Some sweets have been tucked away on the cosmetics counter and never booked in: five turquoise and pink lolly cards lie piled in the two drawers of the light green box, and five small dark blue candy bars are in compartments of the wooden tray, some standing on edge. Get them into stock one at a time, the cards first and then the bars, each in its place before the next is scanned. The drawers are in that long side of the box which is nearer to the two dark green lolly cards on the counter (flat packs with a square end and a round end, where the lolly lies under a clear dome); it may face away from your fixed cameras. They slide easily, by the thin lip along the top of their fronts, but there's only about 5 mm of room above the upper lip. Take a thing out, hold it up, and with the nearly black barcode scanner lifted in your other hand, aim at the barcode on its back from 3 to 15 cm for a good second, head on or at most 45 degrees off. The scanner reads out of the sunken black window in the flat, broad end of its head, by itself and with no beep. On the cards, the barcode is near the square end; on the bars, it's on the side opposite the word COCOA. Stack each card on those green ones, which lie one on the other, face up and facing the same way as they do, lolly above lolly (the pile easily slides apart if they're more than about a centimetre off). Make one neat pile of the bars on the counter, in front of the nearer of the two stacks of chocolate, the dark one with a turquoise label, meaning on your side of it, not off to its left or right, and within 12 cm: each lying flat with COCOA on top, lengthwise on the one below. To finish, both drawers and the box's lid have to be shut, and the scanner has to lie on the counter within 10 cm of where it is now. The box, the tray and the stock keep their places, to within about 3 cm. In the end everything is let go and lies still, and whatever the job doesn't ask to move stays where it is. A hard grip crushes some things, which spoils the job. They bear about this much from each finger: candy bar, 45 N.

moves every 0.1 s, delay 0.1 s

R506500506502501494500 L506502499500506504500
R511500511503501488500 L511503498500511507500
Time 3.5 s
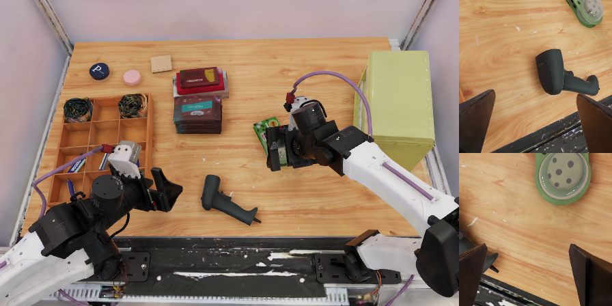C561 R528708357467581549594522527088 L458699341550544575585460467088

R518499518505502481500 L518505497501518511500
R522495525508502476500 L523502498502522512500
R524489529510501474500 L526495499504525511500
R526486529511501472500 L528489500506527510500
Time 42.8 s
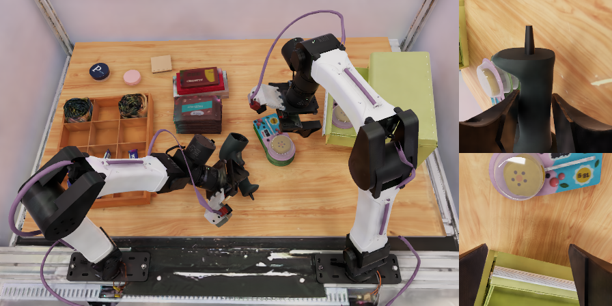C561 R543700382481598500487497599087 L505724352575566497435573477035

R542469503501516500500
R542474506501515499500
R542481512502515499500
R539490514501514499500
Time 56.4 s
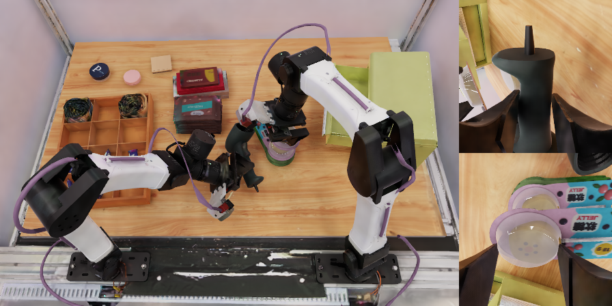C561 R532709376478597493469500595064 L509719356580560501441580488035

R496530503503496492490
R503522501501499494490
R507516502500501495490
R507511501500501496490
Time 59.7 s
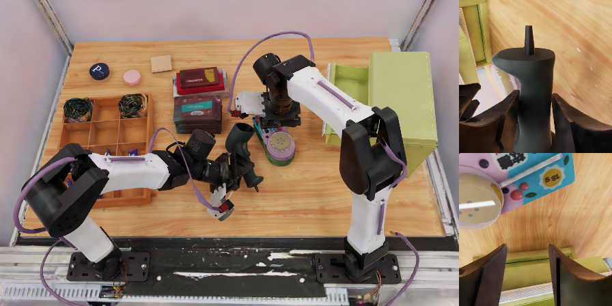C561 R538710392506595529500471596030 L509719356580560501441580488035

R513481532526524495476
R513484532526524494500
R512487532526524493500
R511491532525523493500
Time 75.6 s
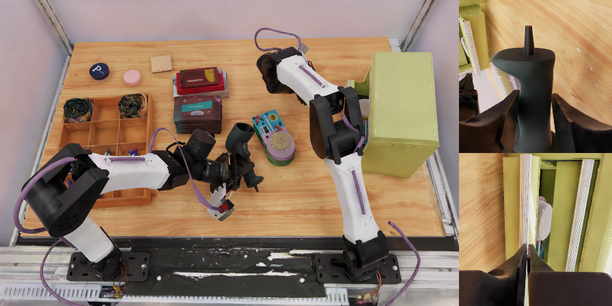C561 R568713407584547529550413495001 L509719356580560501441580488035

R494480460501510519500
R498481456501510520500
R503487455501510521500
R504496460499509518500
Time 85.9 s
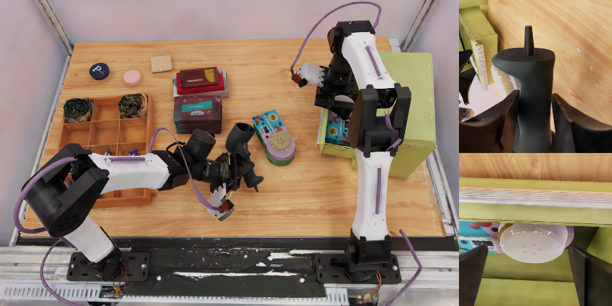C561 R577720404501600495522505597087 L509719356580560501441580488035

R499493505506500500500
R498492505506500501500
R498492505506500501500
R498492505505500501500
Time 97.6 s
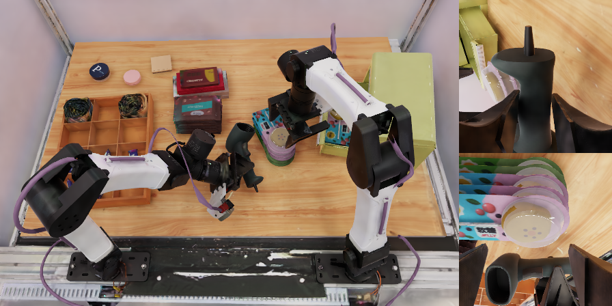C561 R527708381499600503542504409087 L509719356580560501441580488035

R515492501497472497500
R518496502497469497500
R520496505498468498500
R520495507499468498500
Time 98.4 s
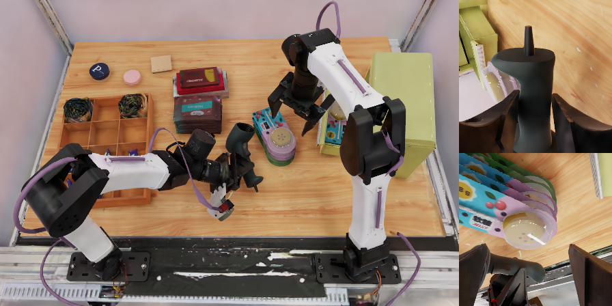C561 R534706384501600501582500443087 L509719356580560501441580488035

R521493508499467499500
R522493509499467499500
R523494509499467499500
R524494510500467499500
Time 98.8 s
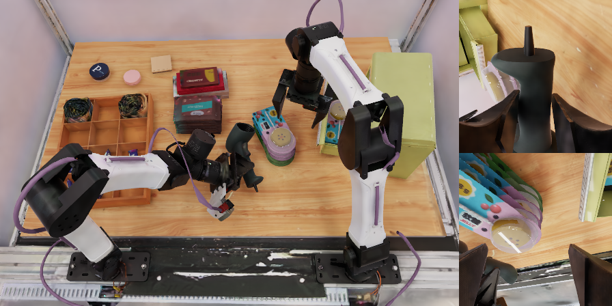C561 R539705386502600502595499469087 L509719356580560501441580488035

R524495510500467499500
R524494511500467499500
R524494512500467499500
R524495512500467499500
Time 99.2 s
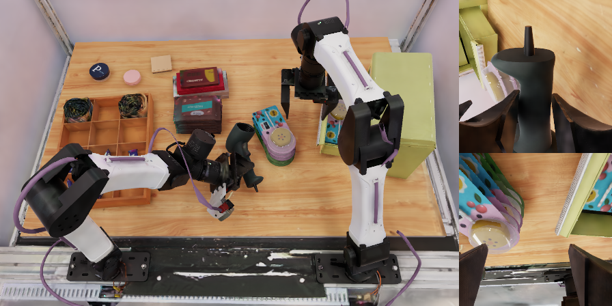C561 R545705389502600503600498497087 L509719356580560501441580488035

R525496512500467499500
R526497513500467499500
R526497514500467500500
R526498515500467500500
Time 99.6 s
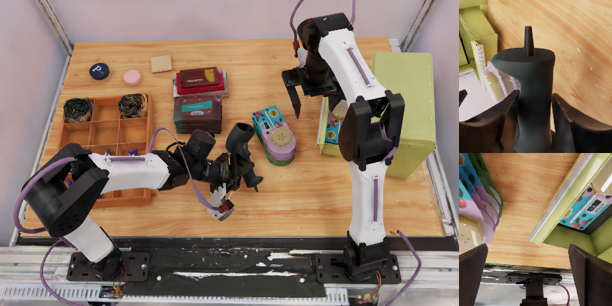C561 R551705392503600503597497526087 L509719356580560501441580488035

R526499515500466500500
R525499516500466500500
R525500516500466500500
R525501517500467500500
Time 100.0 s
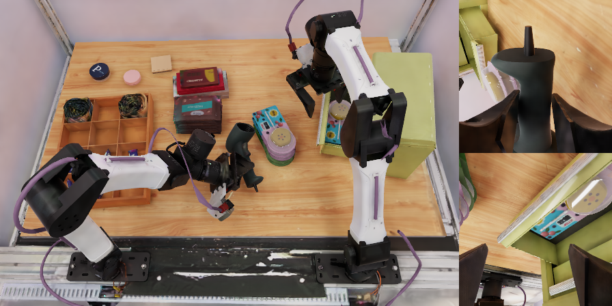C561 R558706395503600503585496553087 L509719356580560501441580488035

R526502517500467500500
R525503518500467500500
R524503519501467501500
R518502515501474501500
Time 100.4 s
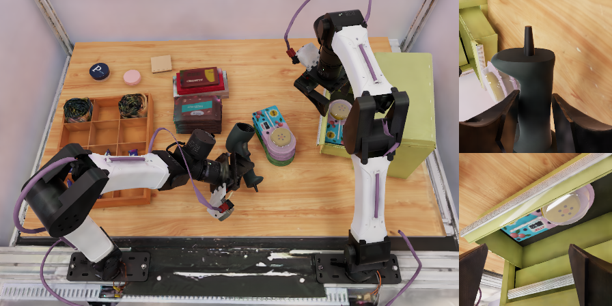C561 R566707399503600503567496574087 L509719356580560501441580488035

R516502514501477501500
R514501514501479502500
R513502514501480502500
R512502514502484502500
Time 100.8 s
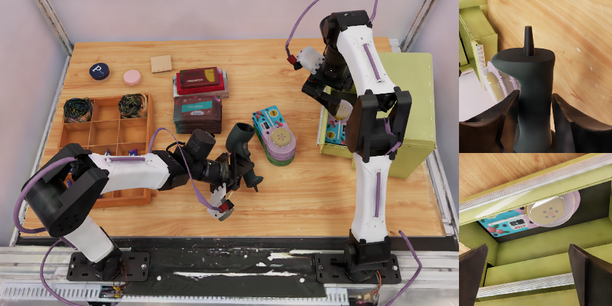C561 R571708401503600502551497586087 L509719356580560501441580488035

R510501512502486502500
R509500512502487502500
R509501513502487502500
R509502513502487502500
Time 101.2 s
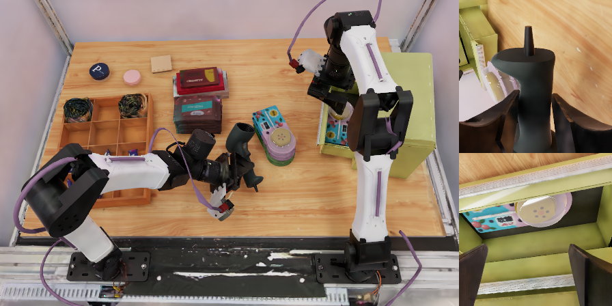C561 R573709403503600501541497591087 L509719356580560501441580488035

R508501512502489503500
R506499510503492503500
R504498510503495503500
R502498509503496503500
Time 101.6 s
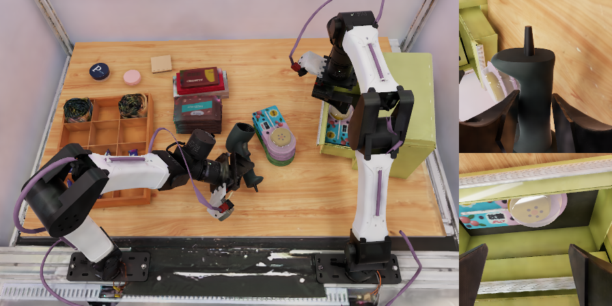C561 R575710404503600501534498594087 L509719356580560501441580488035

R502498508503497502500
R501498507503498503500
R502498507503499503500
R501498506502499502500
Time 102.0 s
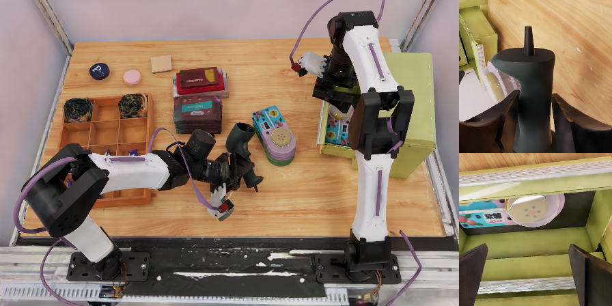C561 R576710405503600502532497595087 L509719356580560501441580488035

R500498505502499502500
R498499503
R497502500
R497502499
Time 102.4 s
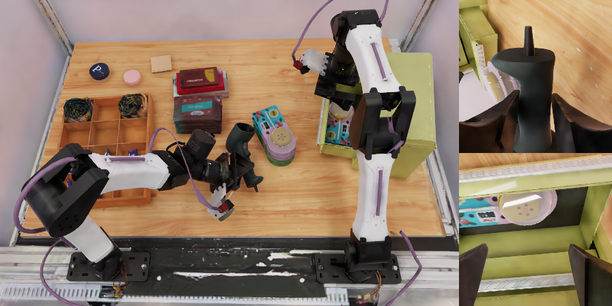C561 R576709406502600504531495595087 L509719356580560501441580488035

R498502499
R499501498
R500501498
R500501498
R500501498
R500501498
R500501498
hold
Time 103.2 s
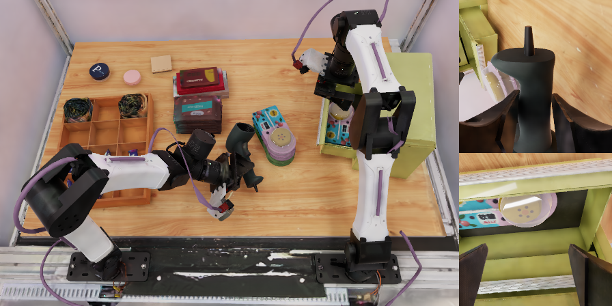C561 R576710406501600504531496595087 L509719356580560501441580488035

hold
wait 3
R500509500498500501500
R499518501497499502500
R499518501497499502500
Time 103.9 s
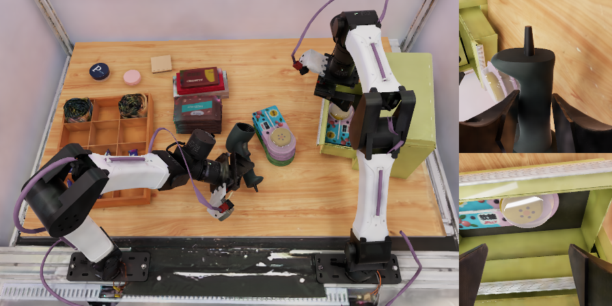C561 R576710406501600503531497595087 L509719356580560501441580488035

R499523501497499502500
R500523502
R501522503
R501518504
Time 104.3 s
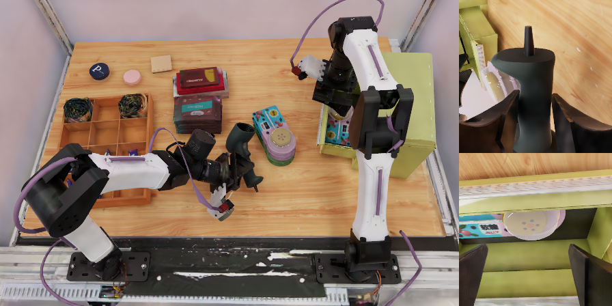C561 R575717405500600499531501595087 L509719356580560501441580488035

R501512505
R501511504
R501510504
R502511503
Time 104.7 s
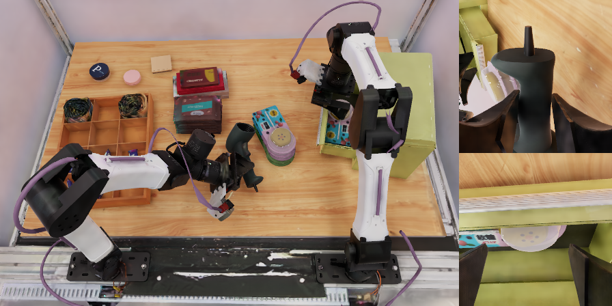C561 R575720406500600500531500595087 L509719356580560501441580488035

R502511503
R502511502
R502508502
R502505502
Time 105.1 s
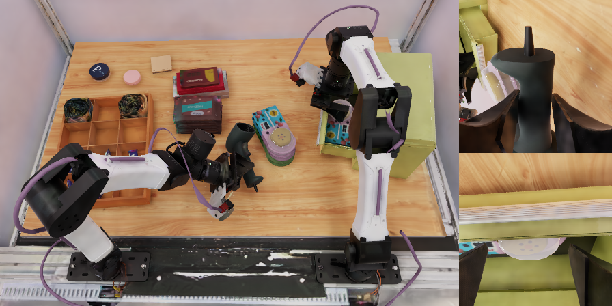C561 R575723406500600500531500595087 L509719356580560501441580488035

R502502503
R502501502
R502501501
hold
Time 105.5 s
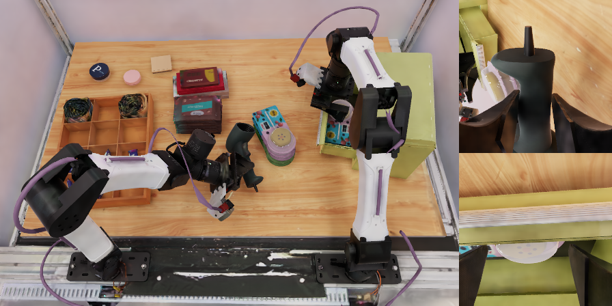C561 R576723406500600501531500595087 L509719356580560501441580488035

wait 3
R499501500
R499502500
R499502500
R499502500
R499502500
hold
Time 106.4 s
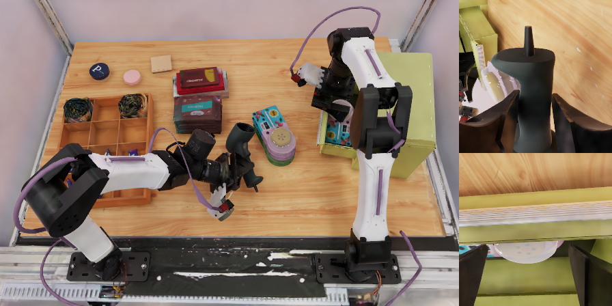C561 R576724406499600500531500595087 L509719356580560501441580488035

hold
hold
R500500500500500500462
R500500499500500500462
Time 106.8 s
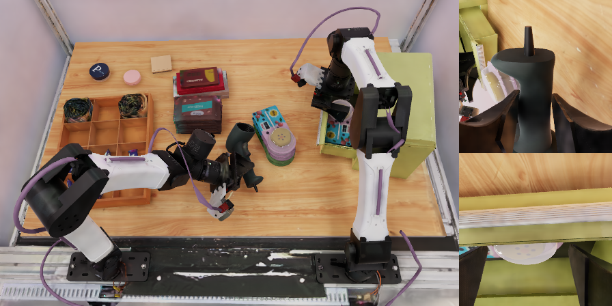C561 R576724406499600501531500595077 L509719356580560501441580488035

R500500499500500500473
R500500499500500500486
R500500499500500500486
R500500499500500500486
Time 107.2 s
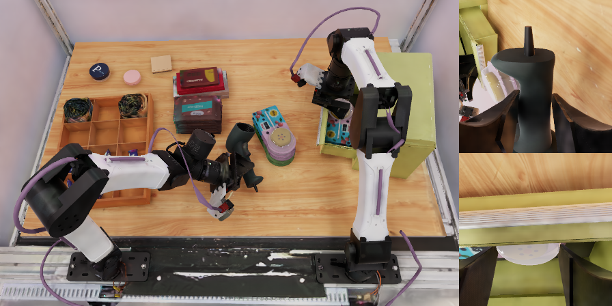C561 R576724406499600501531500595064 L509719356580560501441580488035

R504497498
R509495497
R508481497501500500490
R507468497502500500490
R505454498504500500490
R503442500506500500490
R494438499507502501490
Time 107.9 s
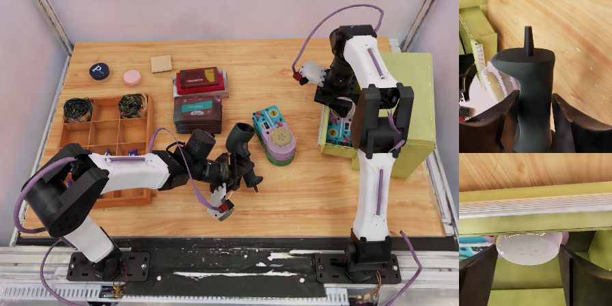C561 R577719407499600502531498595064 L509719356580560501441580488035

R486439494507505502490
R474454487504511506490
R464467481501518510490
R458475478500523513490
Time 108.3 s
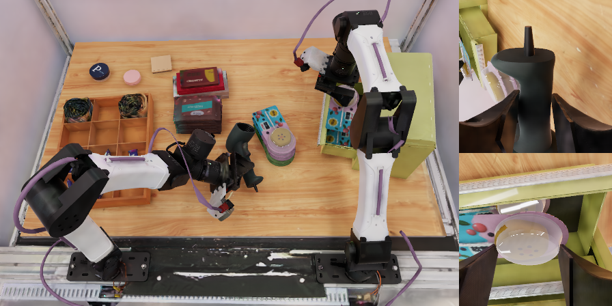C561 R573710407497600505537497593064 L509719356580560501441580488035

R458478477500526514490
R463476475499529513490
R466474476499530512490
R469471480499531510490
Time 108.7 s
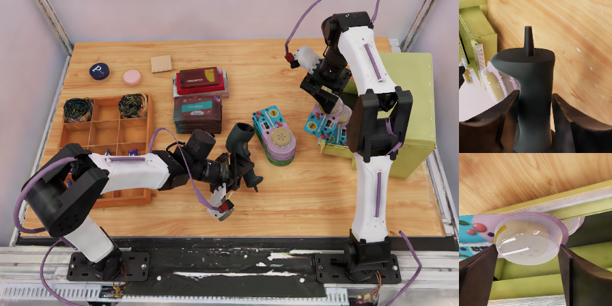C561 R562709399487599501558507581064 L509719356580560501441580488035

R471470480498531509490
R474470480497531507490
R476470478496531507490
R477471477495530507490
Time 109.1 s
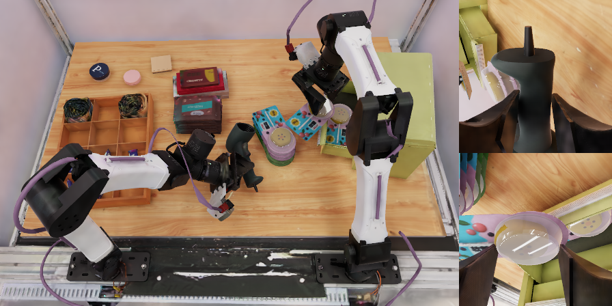C561 R554706396482598502577513562064 L509719356580560501441580488035

R478472476493530507490
R478474478492530507490
R477477479492530507490
R477479480491529507490
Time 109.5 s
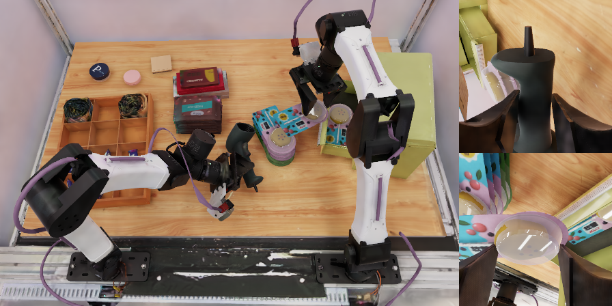C561 R549703391477597499590521538064 L509719356580560501441580488035

R477479480491529507490
R477477483492529508490
R478477483491529508490
R478476485492529508490
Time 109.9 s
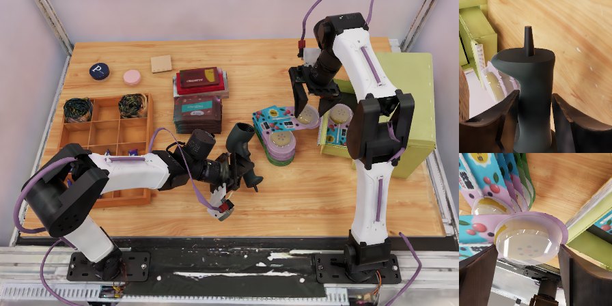C561 R543703387472596494595528511064 L509719356580560501441580488035

R480476487492528507490
R484478490495521505490
R485478493496519505490
R487479493497518505490
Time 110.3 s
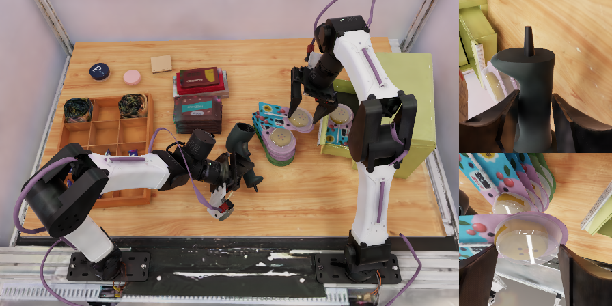C561 R539701384467594492594531487064 L509719356580560501441580488035

R486479492496518505490
R489479494499514504490
R489478497500514504490
R489478496499516504490
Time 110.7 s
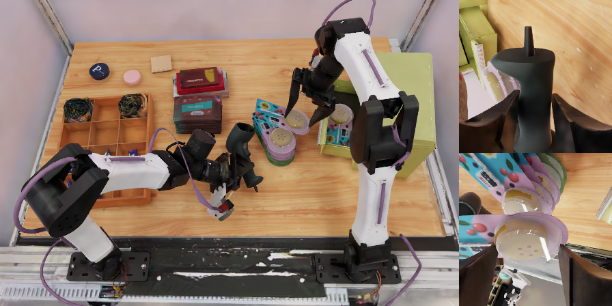C561 R537700383464593490590532472064 L509719356580560501441580488035

R490479496499514504490
R492480497500511504490
R494481499502507503490
R495483500503504503490
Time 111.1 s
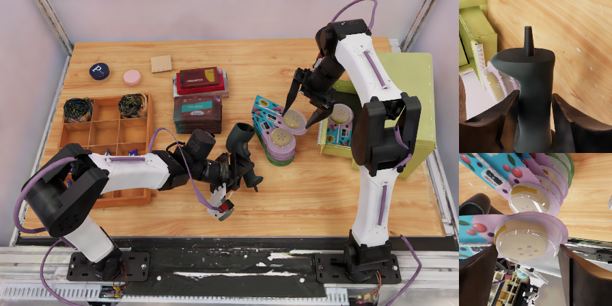C561 R535699382462592490586532461064 L509719356580560501441580488035

R496483500504503502490
R497483499504502502490
R497485499504501502490
R498489499503500501490
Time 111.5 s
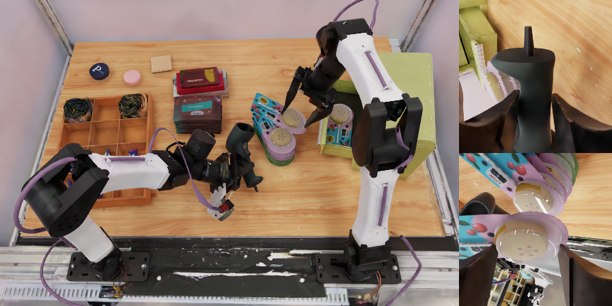C561 R534696382461592493585533460064 L509719356580560501441580488035

R499495500
hold
R499502501
R499502501
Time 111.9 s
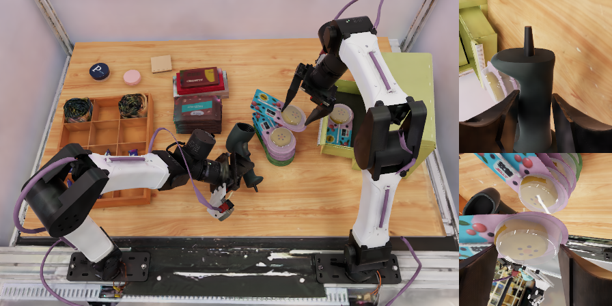C561 R534694382460592495585535460064 L509719356580560501441580488035

R499502501
R500502501
R500502501
R501503501
R501503500
R501504500
